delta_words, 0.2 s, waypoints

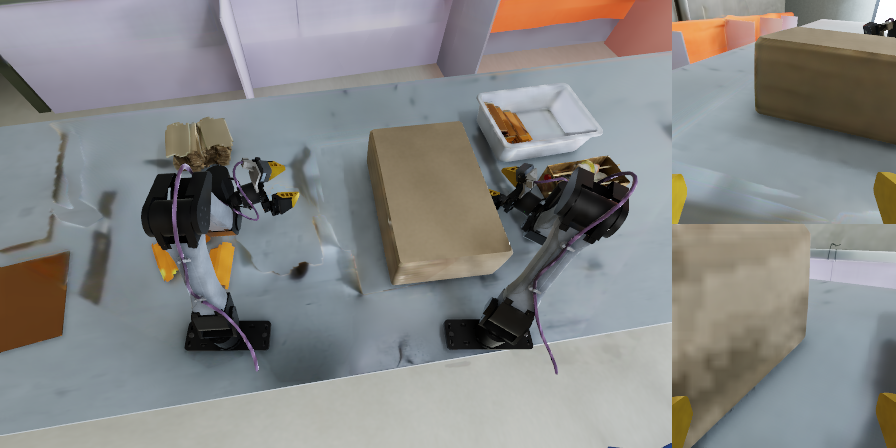R 440 811 605, -63 8 78, 78 -1 63, 93. L -139 758 568, 90 6 43, 43 -6 -90, 93. Camera 879, -1 87 50, 100 1 0

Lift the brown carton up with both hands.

R left 14 down 5 near 5 tipnear 1 ccw 3 tipleft 1 L right 10 away 3 tipaway 3 cw 5
